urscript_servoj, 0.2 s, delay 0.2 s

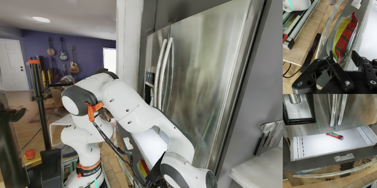R joints -108 22 50 -126 7 101 10, 262 -267 13, -1 72 -70, 93 27 26, 48. Camera -84 -608 594, 54 80 -25, 83 -55 7
servoj([-1.8831, 0.3799, 0.8708, -2.2069, 0.1197, 1.7566, 0.1659])
rq_move(115)

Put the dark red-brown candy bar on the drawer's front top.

servoj([-1.8829, 0.4293, 0.8548, -2.2200, 0.1127, 1.8203, 0.1420])
rq_move(232)
